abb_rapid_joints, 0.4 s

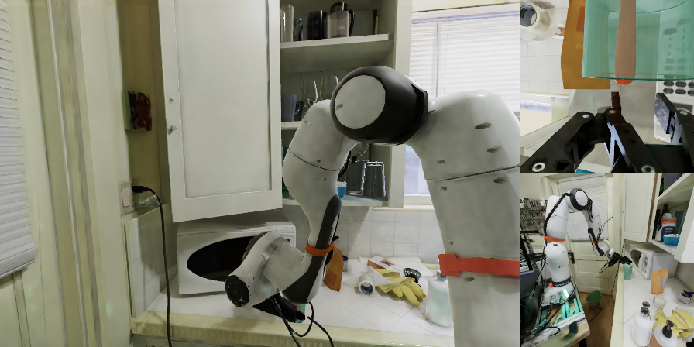R joints 11 16 4 -137 -97 108 153, 553 -85 170, 47 -84 -25, 87 49 1, 39. Camera -83 414 569, 86 -50 -10, -50 -86 -2
MoveAbsJ [10.7,15.5,4.2,-137.1,-97.1,108.5,153.2], vmax, fine, tool0;
g_MoveTo 39.3;

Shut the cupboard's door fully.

MoveAbsJ [16.5,9.0,9.8,-136.7,-88.8,102.7,131.6], vmax, fine, tool0;
g_MoveTo 0.2;
